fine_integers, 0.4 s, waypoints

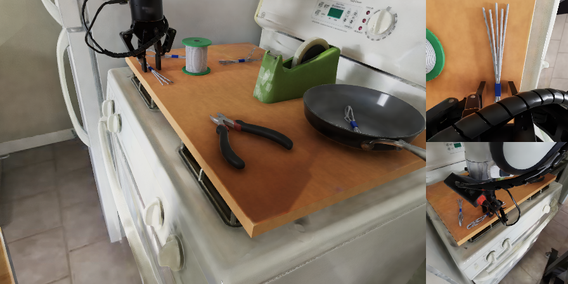R 527 281 77, 0 -2 -100, -99 15 0, 34. Camera 175 -368 336, 55 62 -56, 77 -64 5
52652,28050,7708,20453,-23693,196,3444

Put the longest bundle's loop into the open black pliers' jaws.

52570,28267,7710,20501,-23737,-12,8
